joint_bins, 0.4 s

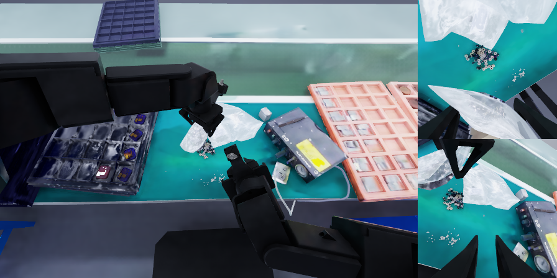R joints -10 24 75 -116 28 -53 79, 402 -72 158, 81 -1 -59, 24 -91 35, 22. L joints 65 -17 -94 86 79 28 -77, 526 25 141, -11 -2 -99, -67 -74 9, 64. Torso joints 11. Base. Camera 221 22 603, 50 -3 -87, -5 -100 1

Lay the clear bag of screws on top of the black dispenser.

154 95 108 155 157 120 102 136 119 127 145 143 135 188 142 139 128 128 128 128
